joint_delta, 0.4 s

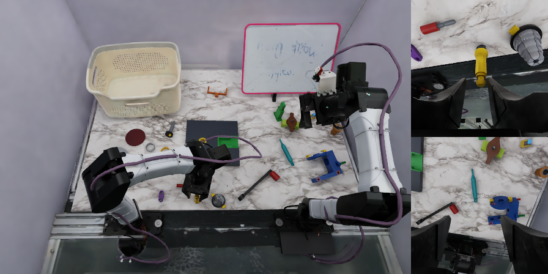R joints -4 75 86 -72 -8 -14, 271 -309 260, 49 10 -87, 20 -98 0, 80. L joints -66 91 61 -62 0 -51, 83 81 81, -1 3 -100, -22 -97 -3, 36. Camera -168 55 940, 49 -1 -87, -1 -100 1

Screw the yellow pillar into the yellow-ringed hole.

R500500500500500500499 L506506461564506468499
